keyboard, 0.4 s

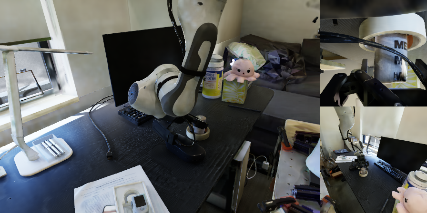R 138 429 729, 68 59 43, -54 0 84, 72. Camera 483, -2 43 90, 100 5 0

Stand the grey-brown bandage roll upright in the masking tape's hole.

> a15 r39 s10 k2 j3 x1
